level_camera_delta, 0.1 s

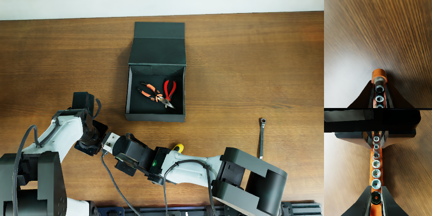R -145 853 168, -58 76 29, 44 -1 90, 12. L -217 878 201, 6 100 -2, 42 -1 91, 16. Camera 896, -1 94 35, 100 1 0

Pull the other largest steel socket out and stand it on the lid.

R554445488502508504488 L492497502501500506484
